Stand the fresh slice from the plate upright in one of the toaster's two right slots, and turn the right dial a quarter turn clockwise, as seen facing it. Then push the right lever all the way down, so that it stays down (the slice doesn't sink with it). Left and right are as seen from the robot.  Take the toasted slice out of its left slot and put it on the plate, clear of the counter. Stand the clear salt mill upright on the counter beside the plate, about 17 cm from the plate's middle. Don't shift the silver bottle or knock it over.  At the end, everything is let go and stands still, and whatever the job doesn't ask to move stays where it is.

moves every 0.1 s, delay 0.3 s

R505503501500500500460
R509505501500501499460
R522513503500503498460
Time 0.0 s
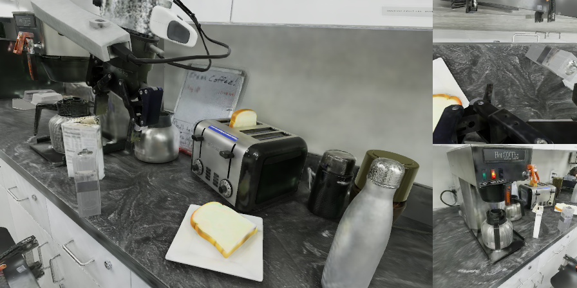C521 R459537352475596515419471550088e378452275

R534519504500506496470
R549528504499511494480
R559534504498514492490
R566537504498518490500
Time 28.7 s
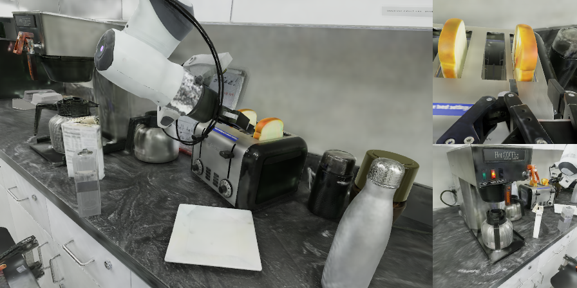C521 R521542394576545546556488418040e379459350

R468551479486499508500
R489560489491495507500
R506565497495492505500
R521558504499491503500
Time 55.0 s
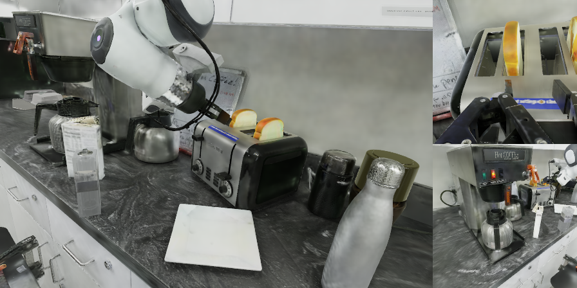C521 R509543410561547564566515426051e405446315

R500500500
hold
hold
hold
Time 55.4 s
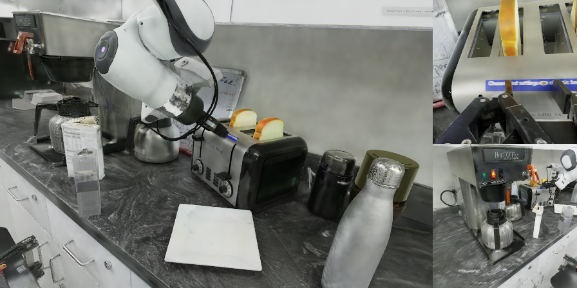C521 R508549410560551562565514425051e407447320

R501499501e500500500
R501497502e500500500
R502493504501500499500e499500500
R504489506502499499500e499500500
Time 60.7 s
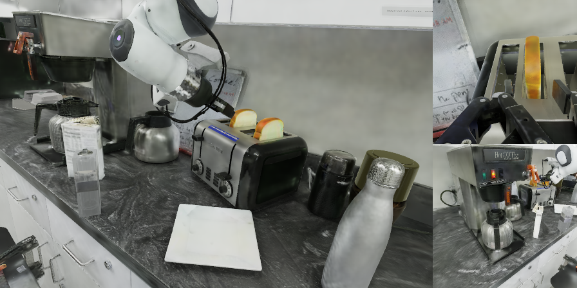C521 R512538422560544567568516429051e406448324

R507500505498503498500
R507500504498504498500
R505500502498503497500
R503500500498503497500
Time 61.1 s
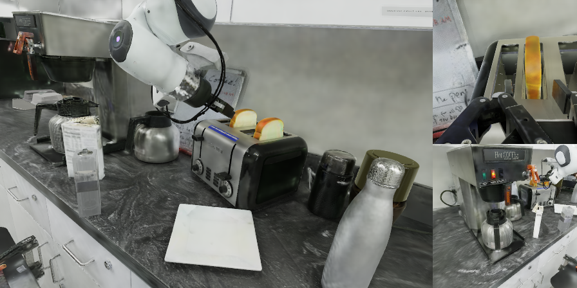C521 R512538422561544566568514428051e405448326

R501501500498503497500
R499502500498504497500
R499503500499505497500e465511534
R500505499499506497500
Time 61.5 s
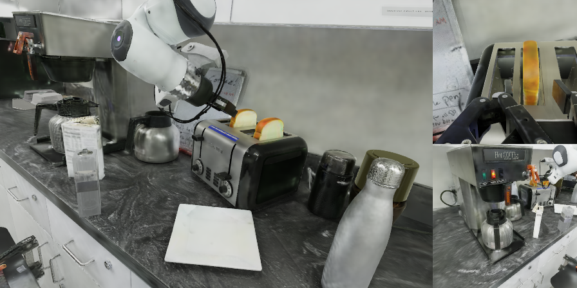C521 R514537423564543563567509426051e403449331

R500506498498507496500
R501507497497507495500e455524546
R502508495499506497500
R503509494500505498500
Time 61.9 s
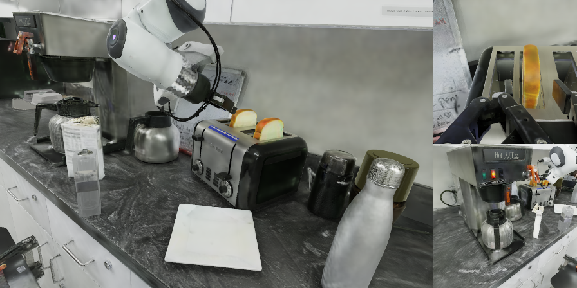C521 R514536424568542560565504424051e395451337

R504509493500503499500
R505509491
R504508491502502502500
R503508491503501503500
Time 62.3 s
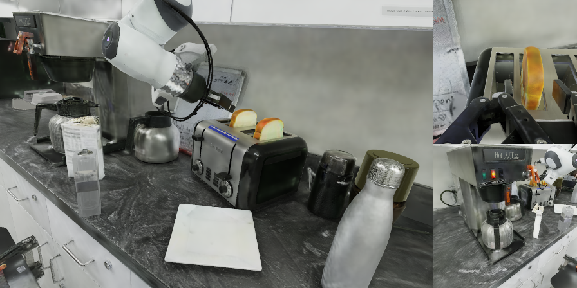C521 R513536425572541556562498422051e386456346

R502509492503501502500
R501509494
R499508496
R499505499
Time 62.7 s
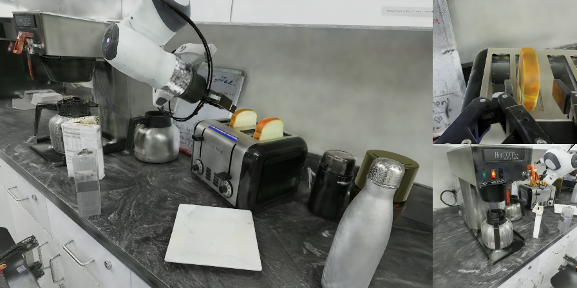C521 R514536424573540555561498420051e384457348

R499502501
R499500502
R499499502
hold
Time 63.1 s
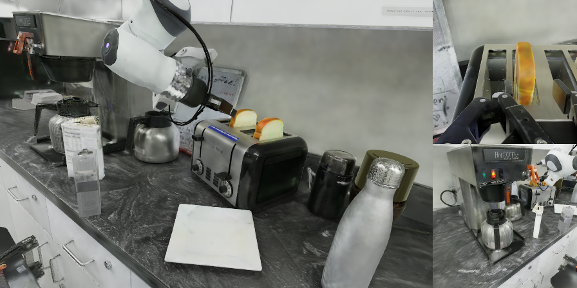C521 R514538422573540555560500420051e385457348

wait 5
R502503503500499501500
R505505505500498501500
R512510509500497500500
R520513511499496500500e508515523
R524513514499497500494e506521530
R526513515498498499494
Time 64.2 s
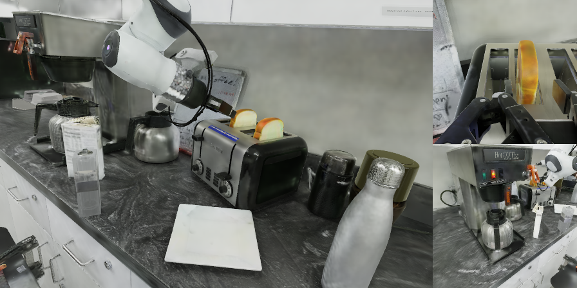C521 R514539423572540556561501421051e385458349

R523514516497500499493
R520514515496500498500
R515511511495500498500e494527531
R511508507495500498500e493522525
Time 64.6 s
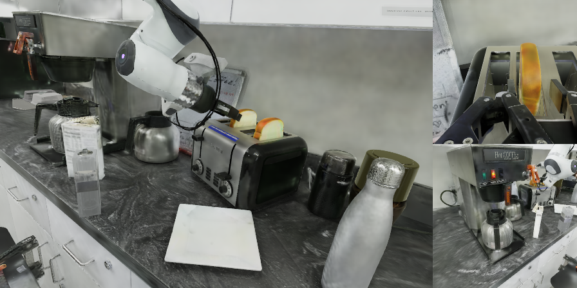C521 R519542427570539559563504423044e389460353

R508506504496500499500
R507504502496499498500
R506503501496499499460
R506502500497499499460
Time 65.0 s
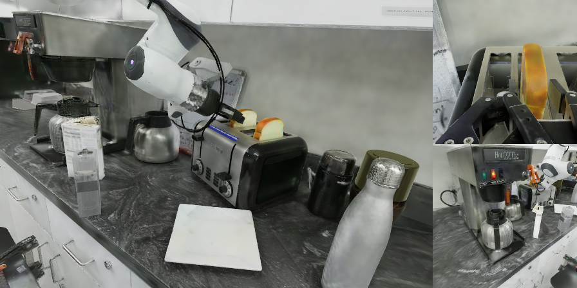C521 R522544430571540559563503422042e389464358

R506501500497500499461
R504502500498500499471
R502502500499500499481
R501502500499500500488
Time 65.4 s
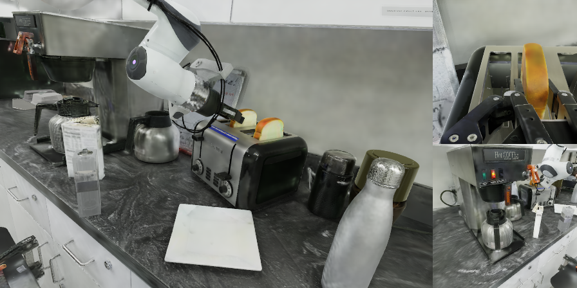C521 R523545430570540559563501423024e389466360

R500501499500500500488
R500501499500500500488
hold
hold
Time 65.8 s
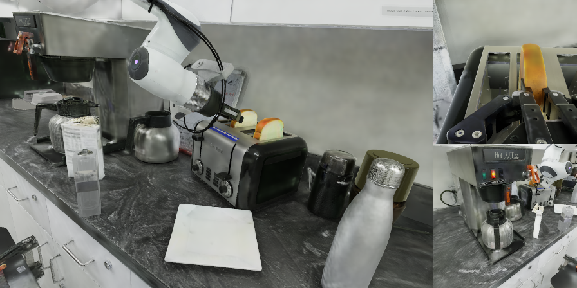C521 R524545430571541558564500423013e388467361

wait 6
R499496499
R498491498
R496481497e493493492
R494470496e491488485
R491463495502500497490
R487461494505500495490
R483461491507500493490
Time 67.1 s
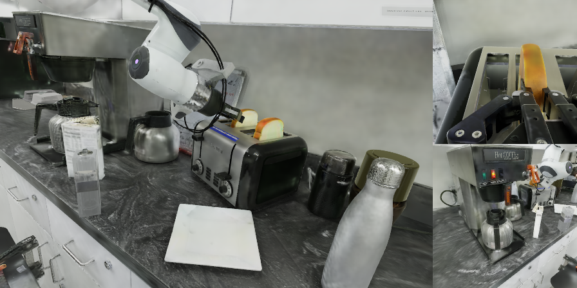C521 R524543430571540558564499423013e388467361

R482460490509500491490e454509498
R483461490509500489490e449518504
R485462490508500487490
R487470492506501489490
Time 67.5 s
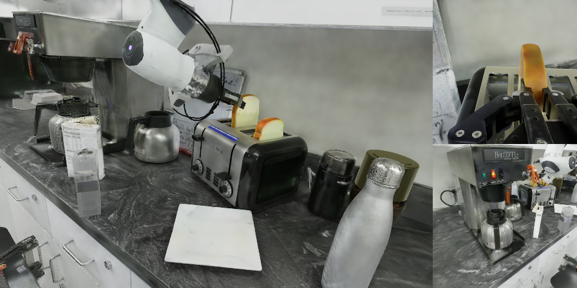C521 R523532429573534560564500423013e382466359

R489477494505501491490e458533516
R492485495503501494490e469528514
R494490495502501496490
R494493493500500497490
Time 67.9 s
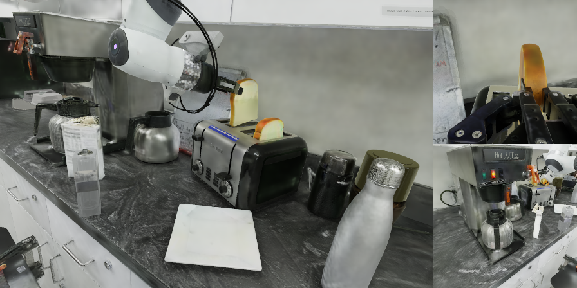C521 R520522427575522562564500423013e372469359

R492494492498498497490
R489493487494493496490e482505496
R486493482489489495490e483498490
R484491474483484492490
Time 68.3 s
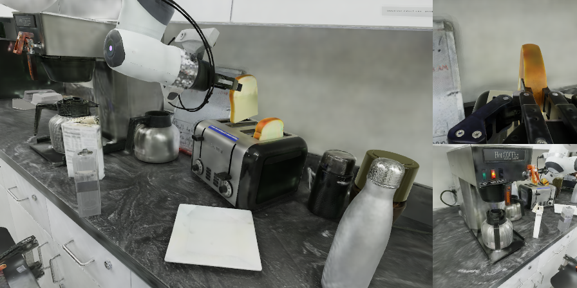C521 R519520427576519562564497423013e367474362

R483490467479481491490
R484490462476478488490
R485491458475477487490
R486494456475476485490
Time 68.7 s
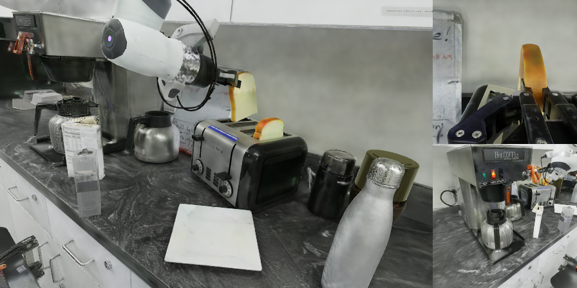C521 R517518423570522568572483432013e364474361

R487495455476476484490
R487497454477477482490
R489499453478477481490
R491502450478479480490e507489492
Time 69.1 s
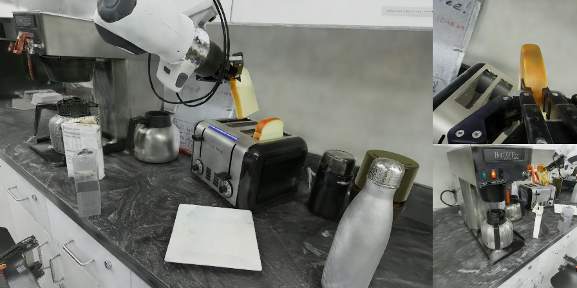C521 R515513411557533576580458458013e363471357

R493504448479480478490e508491494
R493509447480482477490
R492514446481483476490
R491523446482485475490
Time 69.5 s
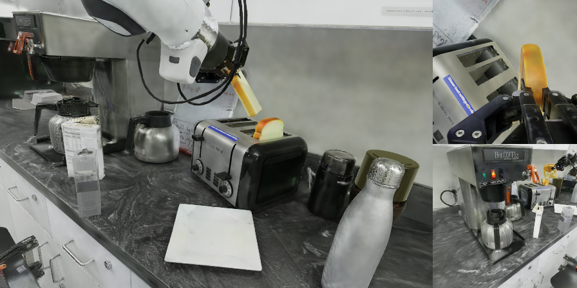C521 R513512397547541578576436487013e364468355

R490530446482488474490
R487541448483491474490
R485549451484494475490
R483557458487497476490
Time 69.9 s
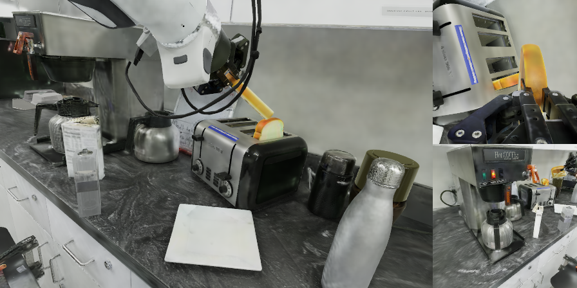C521 R513515382545544577559420512013e366467355

R482564464489500477490
R481573471490502479490e494508505
R481579475490504481490e500503503
R482582480490506484490
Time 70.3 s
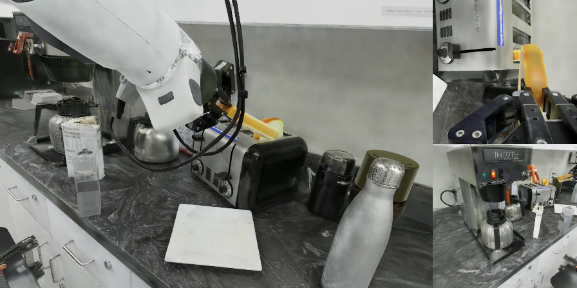C521 R510529368551544574537411527013e366469357

R482584486491506487490
R485577491493506490490
R489568494495505492490e548472488
R494550496497504494490e550467481
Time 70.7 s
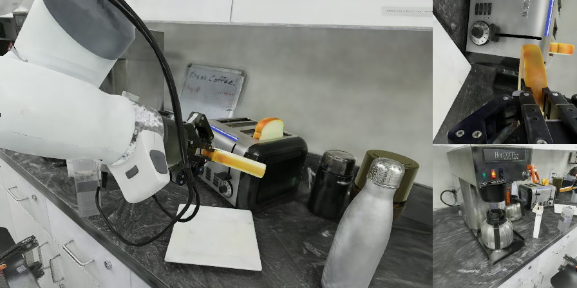C521 R504551362561539569521408533013e367471360

R497536499498503496490
R499520501500503498490
R500511503e525476478
R500505505e516482482
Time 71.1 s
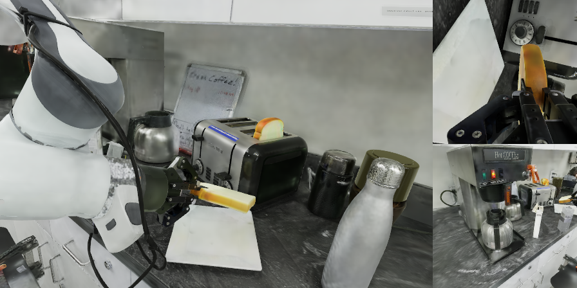C521 R501570360566538564515409539013e374470361

R500504504
R500504503
R500504501
R500503501
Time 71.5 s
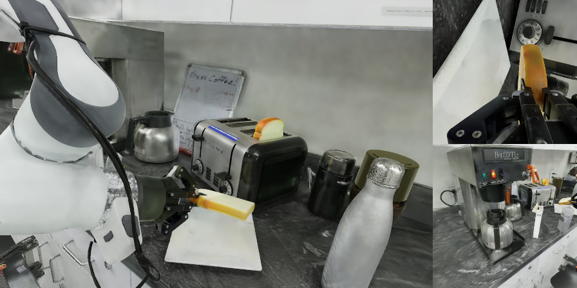C521 R501573360567537564515408537013e381465358

R499503502
R499502502
hold
hold
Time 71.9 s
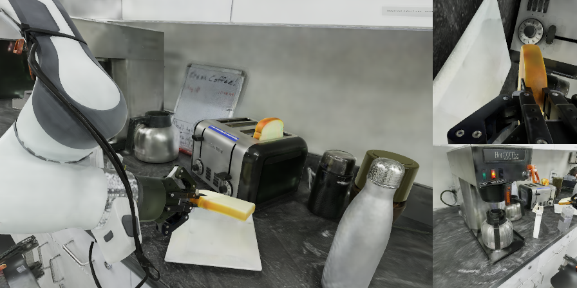C521 R501574360568537563515409538013e382463356

hold
hold
hold
R499505499
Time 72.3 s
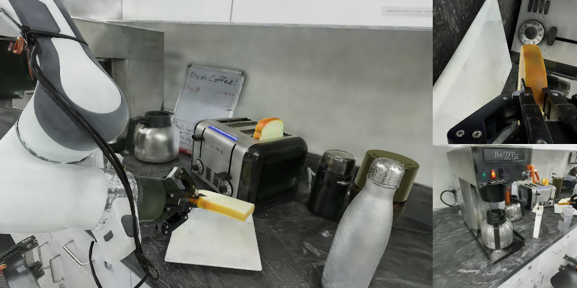C521 R501574361568537563515409538013e384462355

R498510498499500498490
R497518496e528491492
R497523495499501497490e540488487
R499520496
R501515499503500498490
R503506501504500498490e539482473
R503500502503499498490e532481470
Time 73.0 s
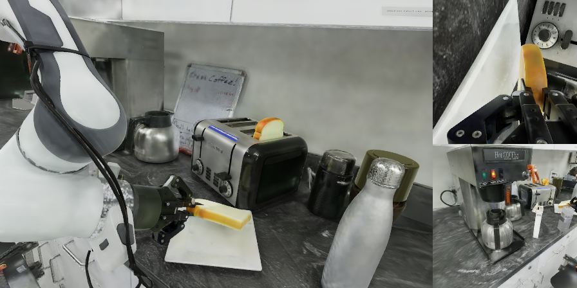C521 R499579360569539561515410541013e386462356

R502497504503499499514
R501497505502499501511
R500502506498499505524e512482468
R501505506494498509515e506483470
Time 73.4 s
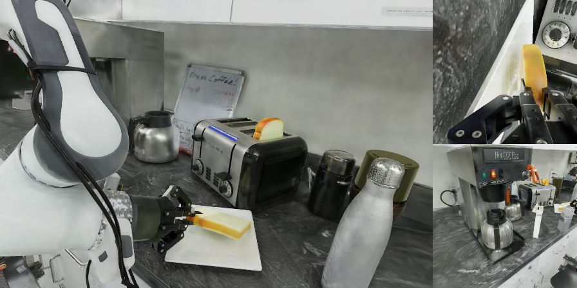C521 R500584359570538560514410541013e396459351

R500504505493498510515
R498501503493498510506
R495502501493498510509
R494503500493498511505
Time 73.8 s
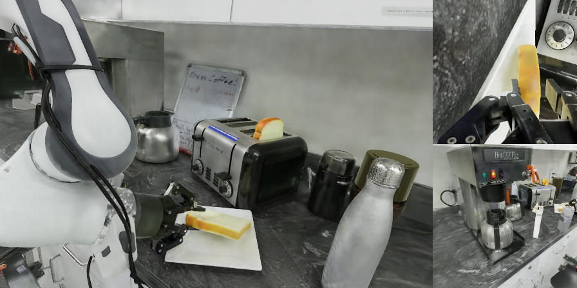C521 R501585360569543558518412544036e399456345

R493502498493498511506
R492501496494499511500
R491499494494499510500e492493486
R490499493494499511500e493493485
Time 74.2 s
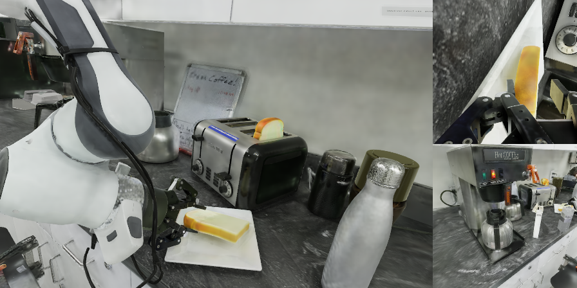C521 R500586360564554554526418551047e397453340

R486498489493499512500
R483497486492499513500
R482495485493500511500
R482493486495500508500
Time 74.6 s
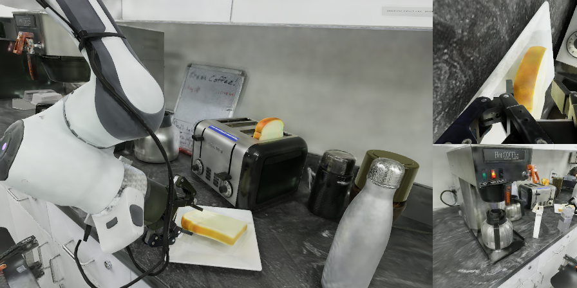C521 R497586358559564550533425558049e394451338

R486495490498500505500
R490498491499500503500
R493499491
R495500492
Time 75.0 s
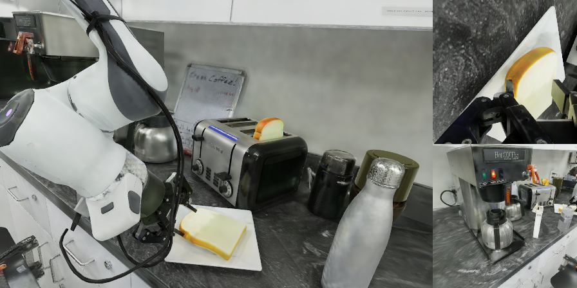C521 R493585355552572545539432562049e390450334

R496499493
R496499494
R497499495
R498499497
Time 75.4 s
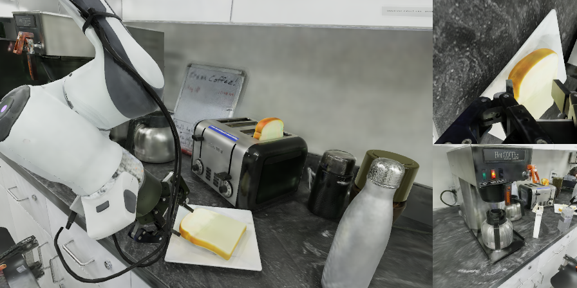C521 R492584355552573545540433562049e389450333

hold
hold
hold
hold
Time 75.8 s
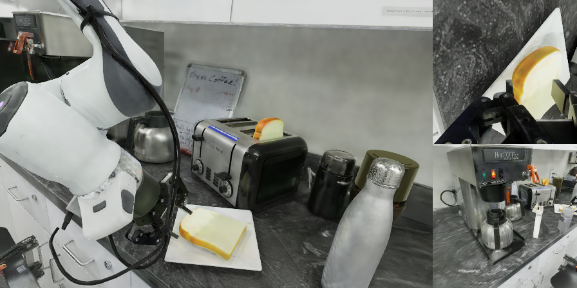C521 R491584353551574544541434563049e387450334

hold
hold
hold
hold
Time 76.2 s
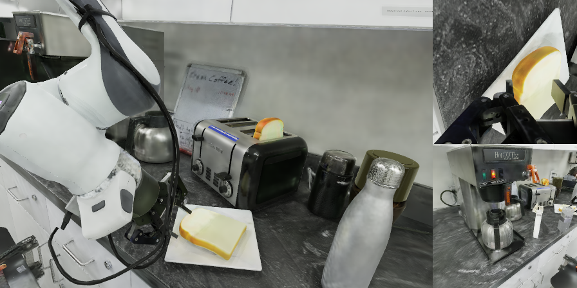C521 R491584353551574544541434563049e386451335

R498496498
R496491496
R493483494499499501518
R491477494498498501518
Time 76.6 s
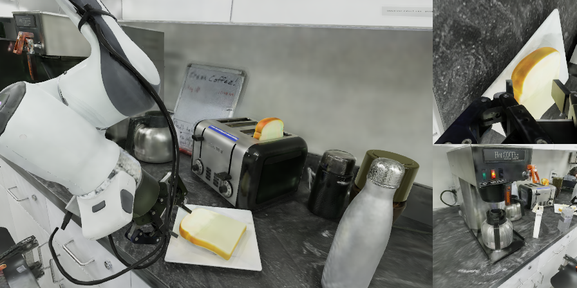C521 R491584353551574545541434563049e385450335

R489475500496494504515
R488475504494490506505
R486478510492486509500
R484481513491485511500
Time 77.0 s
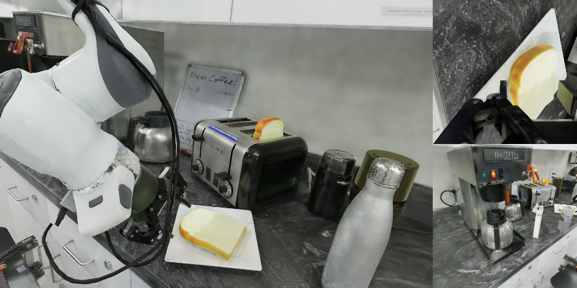C521 R490580351548575545541435564064e381450333

R480483517489482513500
R477483520488479514500
R474480525487476514500
R473477527487475515500
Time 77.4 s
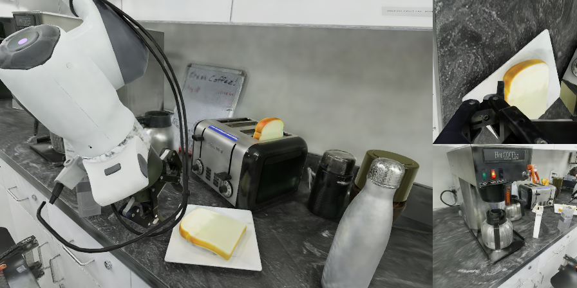C521 R485575354532583545537445575066e372452331

R470475528487474514500
R469473528486473514500
R468471527486473513500
R466469527486473513500
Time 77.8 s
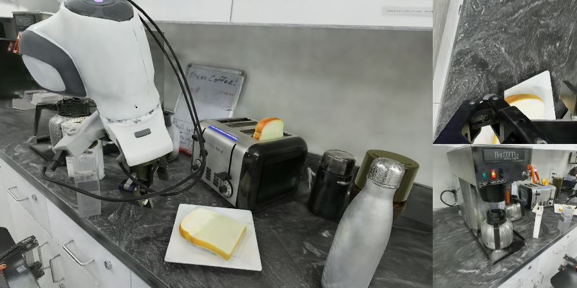C521 R475571361505593538523462590066e367454332

R463467526486473512500
R461466526486472511500
R459465523486472510500e498500496
R457464521487473509500e497499495
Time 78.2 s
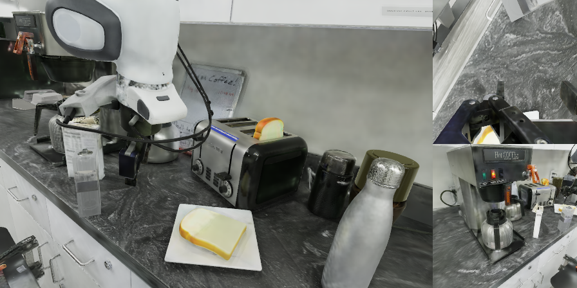C521 R464565366484596524504477597066e365455333

R461470517488476508500
R465477514490478507500
R477488511493483505500
R486496509495487503500
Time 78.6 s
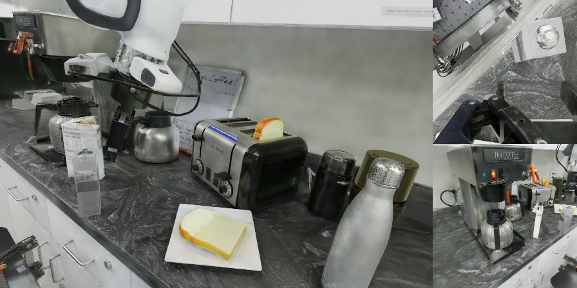C521 R448555370467594499477493597066e363455332

R495499509499492502500
R500498509501494502500
R502497510502496502500
R503497511503496501500
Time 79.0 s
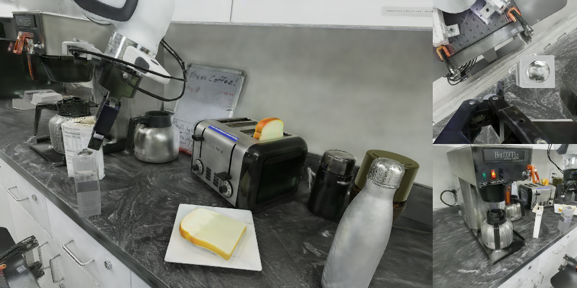C521 R440552370463592484463502593066e361455331

R503497512503496501500
R503497512503496501500
R503497511503496501500
R503498509502497501500
R503499506
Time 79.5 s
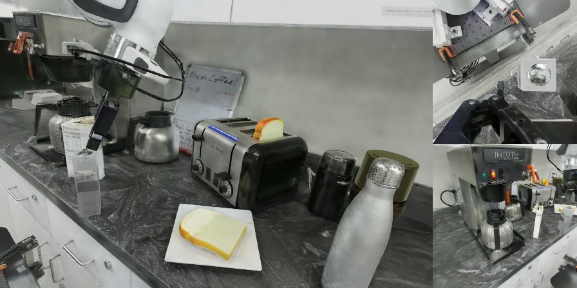C521 R439552370463591482462503592066e361456331

R502500503
hold
hold
hold
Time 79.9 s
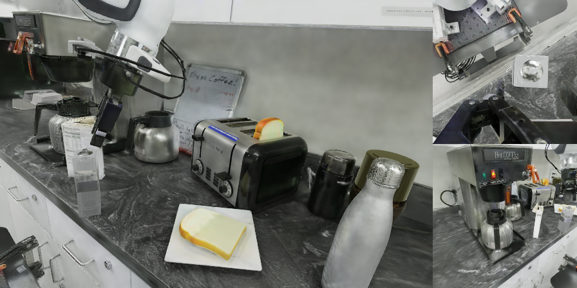C521 R439551373463591483459501591066e362455331

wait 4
R498505499500502500500
R496510499500504500500
R493519499500506500500
R489527498500507499500
R487535498501507499500
R486539497501505498500
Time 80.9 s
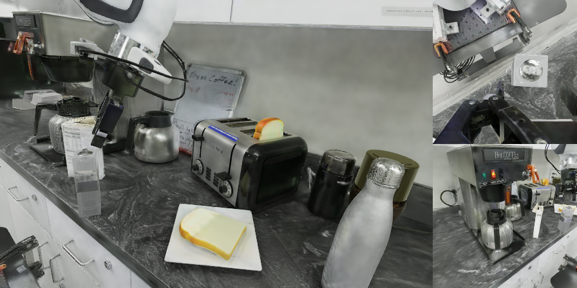C521 R439552373462591483459500591066e363455331

R487536497501504498500
R488531497501504498500
R492521499502503498500
R495513501502503498500
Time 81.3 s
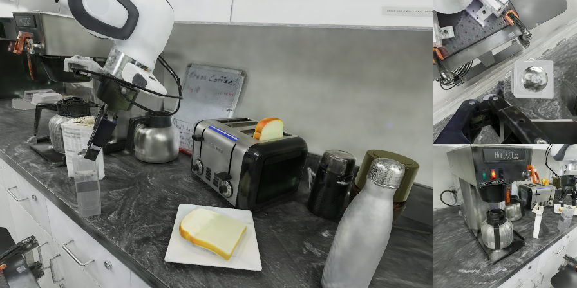C521 R436560372461590483461500592066e363455332

R497508502502503498500
R498507503502503498500
R498506503502503498460
R498506503502503498460
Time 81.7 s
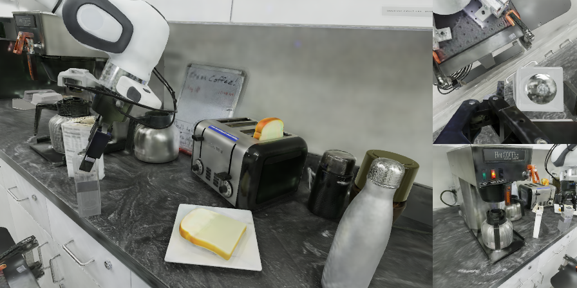C521 R434565371460590483462501593066e363455332

R498505502501502498460
R498503500501502498460
R499502499500501498460
R499502499500501499460
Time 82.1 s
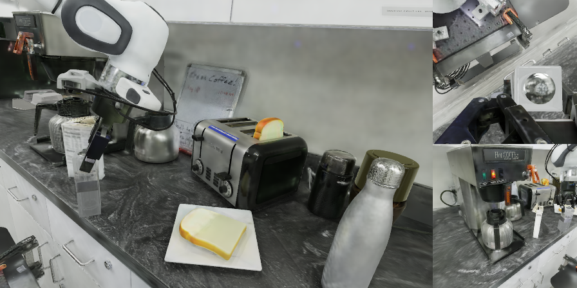C521 R434566371461591485463500593049e362455332

R500496499500500499460
R500490499
R509483497500504501490
R518475496500508502490
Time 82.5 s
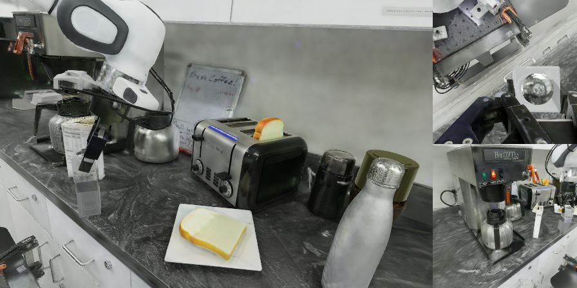C521 R433566372462591485464500593046e360456332

R537477492499514504490
R554480488499517506490
R568484485498519507490
R575487486499518507490
